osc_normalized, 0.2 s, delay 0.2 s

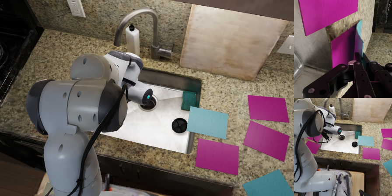R 596 144 45, 48 76 -43, 19 39 90, 2. Camera -3 -165 1023, 46 5 -89, 12 -99 0

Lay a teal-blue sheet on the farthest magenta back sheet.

[0.000, 0.003, 0.003, 0.000, 0.000, 0.000, 1.00]
